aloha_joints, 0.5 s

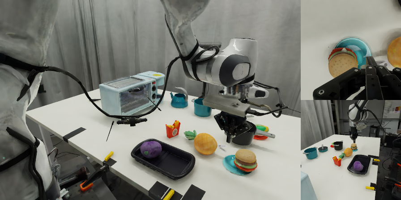R joints -20 27 8 -115 -7 142 -7, 594 -132 121, 0 -3 -100, 0 100 -3, 0. Camera 40 -375 494, 58 73 -37, 78 -63 -2
[-0.355, 0.469, 0.143, -2.005, -0.130, 2.482, -0.120, 0.00]

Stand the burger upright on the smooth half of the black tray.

[-0.359, 0.470, 0.149, -1.991, -0.122, 2.463, -0.132, 0.00]
